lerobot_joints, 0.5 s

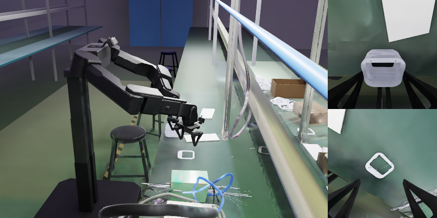R joints -70 36 89 -67 -75 13 73, 525 -243 85, 0 0 -100, 71 -70 0, 99. L joints 63 -10 -90 83 88 73 -67, 433 14 57, -3 1 -100, 0 -100 -1, 87. Camera 560 -1766 809, -10 93 -34, 99 10 0
{"right_j1.pos": -69.8, "right_j2.pos": 36.2, "right_j3.pos": 88.9, "right_j4.pos": -66.8, "right_j5.pos": -75.1, "right_j6.pos": 12.7, "right_j7.pos": 73.0, "right_grip.pos": 99, "left_j1.pos": 63.0, "left_j2.pos": -10.0, "left_j3.pos": -89.7, "left_j4.pos": 83.1, "left_j5.pos": 87.5, "left_j6.pos": 73.3, "left_j7.pos": -66.7, "left_grip.pos": 87}

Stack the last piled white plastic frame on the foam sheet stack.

{"right_j1.pos": -69.6, "right_j2.pos": 36.1, "right_j3.pos": 88.9, "right_j4.pos": -66.4, "right_j5.pos": -75.5, "right_j6.pos": 13.0, "right_j7.pos": 73.1, "right_grip.pos": 100, "left_j1.pos": 62.0, "left_j2.pos": -9.8, "left_j3.pos": -89.7, "left_j4.pos": 82.2, "left_j5.pos": 87.3, "left_j6.pos": 72.9, "left_j7.pos": -65.8, "left_grip.pos": 80}
